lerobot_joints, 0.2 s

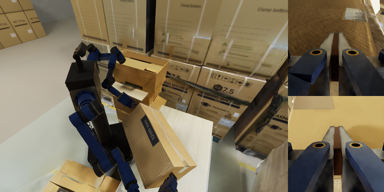R joints 110 -58 -57 32 123 14, 413 -741 323, 49 53 -69, -74 -17 -66, 0. L joints -29 112 -67 114 -74 -36, 323 -176 316, 67 -27 -69, 74 21 64, 0. Camera 195 -957 1150, 18 73 -66, 97 -24 0
{"right_j1.pos": 110.2, "right_j2.pos": -58.4, "right_j3.pos": -56.6, "right_j4.pos": 31.7, "right_j5.pos": 123.4, "right_j6.pos": 14.0, "right_grip.pos": 0, "left_j1.pos": -28.6, "left_j2.pos": 112.4, "left_j3.pos": -67.5, "left_j4.pos": 114.3, "left_j5.pos": -73.5, "left_j6.pos": -36.0, "left_grip.pos": 0}

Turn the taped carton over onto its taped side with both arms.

{"right_j1.pos": 112.3, "right_j2.pos": -58.2, "right_j3.pos": -55.9, "right_j4.pos": 29.5, "right_j5.pos": 122.9, "right_j6.pos": 13.7, "right_grip.pos": 0, "left_j1.pos": -27.7, "left_j2.pos": 111.8, "left_j3.pos": -66.5, "left_j4.pos": 114.6, "left_j5.pos": -73.3, "left_j6.pos": -34.3, "left_grip.pos": 0}
